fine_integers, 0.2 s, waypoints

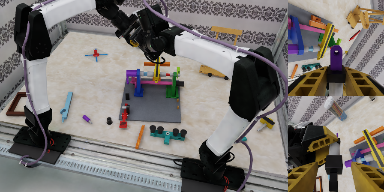R 299 -8 274, 73 41 -54, -7 -75 -66, 55. L 352 12 253, 16 -66 -74, 47 -61 64, 26. Camera -433 -181 755, 69 17 -70, 23 -97 -1
29926,-820,27377,-22711,4522,-9587,5480,35209,1244,25290,23058,6562,-384,2565

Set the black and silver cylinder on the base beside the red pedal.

30388,-450,27094,-22712,4351,-9615,5502,35228,1234,25354,23089,6482,-273,0
